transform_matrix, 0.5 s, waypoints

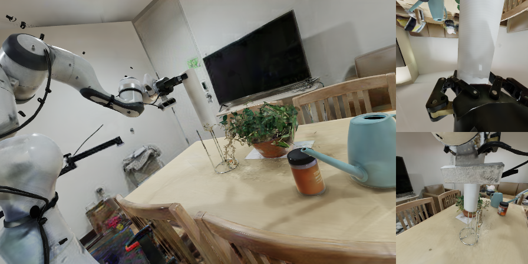R 662 216 470, 59 -81 0, 81 59 0, 82. Camera 163 -541 429, 47 85 -22, 76 -52 -39
matrix: -0.003 0.806 0.591 0.662 0.001 0.591 -0.806 0.216 -1.000 -0.002 -0.003 0.470; gripper: 0.082

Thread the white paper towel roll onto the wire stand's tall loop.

matrix: -0.007 0.820 0.572 0.666 0.013 0.572 -0.820 0.218 -1.000 0.002 -0.015 0.357; gripper: 0.042
